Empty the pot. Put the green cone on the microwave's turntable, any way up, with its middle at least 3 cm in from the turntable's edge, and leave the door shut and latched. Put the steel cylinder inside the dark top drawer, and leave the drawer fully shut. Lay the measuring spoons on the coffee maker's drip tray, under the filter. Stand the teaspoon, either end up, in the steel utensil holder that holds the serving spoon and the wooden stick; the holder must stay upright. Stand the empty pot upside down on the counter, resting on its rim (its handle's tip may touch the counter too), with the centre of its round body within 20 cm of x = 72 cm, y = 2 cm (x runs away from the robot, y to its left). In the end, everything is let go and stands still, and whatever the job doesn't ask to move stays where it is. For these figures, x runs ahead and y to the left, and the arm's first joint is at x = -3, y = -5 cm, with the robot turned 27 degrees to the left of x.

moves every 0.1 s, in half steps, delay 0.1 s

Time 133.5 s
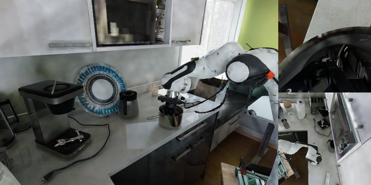C521 R545636451480591464416503555032e602524376

R503496497
R503496497
R501496498
hold
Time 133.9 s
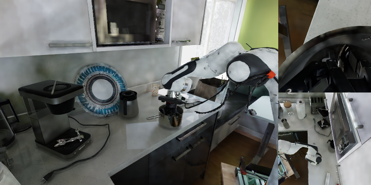C521 R545636451479591464416503555032e603524376

hold
hold
hold
hold
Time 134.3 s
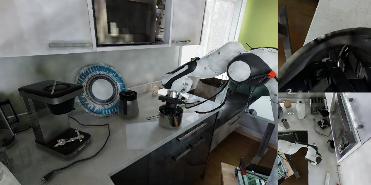C521 R545636451479591464416502555032e603524376

hold
R502500501500500500468
R502500501500500500468
R502500501500500500471
R500500500500500500480
